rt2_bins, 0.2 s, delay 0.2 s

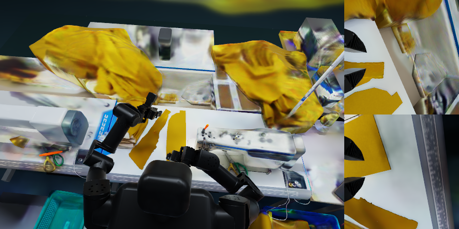R 335 -4 64, 31 30 -90, 9 93 35, 27. L 642 112 66, 60 -33 -72, -48 -88 0, 26. Camera -101 -25 1165, 55 3 -83, 9 -100 2

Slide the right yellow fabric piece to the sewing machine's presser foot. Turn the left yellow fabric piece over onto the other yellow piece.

0 132 135 126 116 116 137 182 132 125 125 128 128 128 185
